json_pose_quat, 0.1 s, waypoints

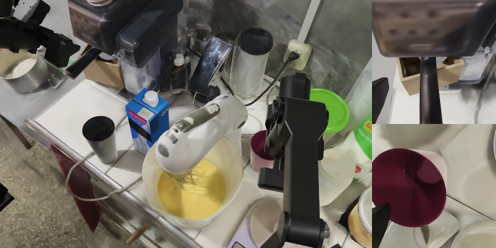R 452 -161 141, 22 10 -97, -89 -39 -25, 86. L 346 365 290, 77 2 -64, 2 -100 -1, 86. Camera 47 -211 789, 46 33 -82, 59 -81 0
{"right": {"position": [0.452, -0.161, 0.141], "rotation": [0.106, -0.832, 0.540, -0.066], "gripper": 0.086}, "left": {"position": [0.346, 0.365, 0.290], "rotation": [0.007, -0.906, -0.005, -0.422], "gripper": 0.086}}

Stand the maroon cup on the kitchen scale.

{"right": {"position": [0.452, -0.161, 0.131], "rotation": [0.105, -0.833, 0.540, -0.063], "gripper": 0.041}, "left": {"rotation": [0.007, -0.907, -0.006, -0.422]}}
